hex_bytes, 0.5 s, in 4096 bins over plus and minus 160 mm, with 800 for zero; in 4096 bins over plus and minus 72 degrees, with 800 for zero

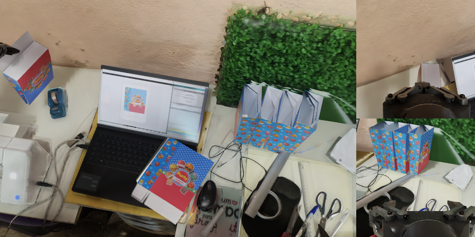R 419 790 132, -6 59 80, 100 -3 9, 103. L -427 571 527, 20 80 57, 88 10 -45, 2. Camera 930, 0 87 49, 100 0 0

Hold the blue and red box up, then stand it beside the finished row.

7FE8008007FF7FE7FF000762E5B6AF6818419EAFFF
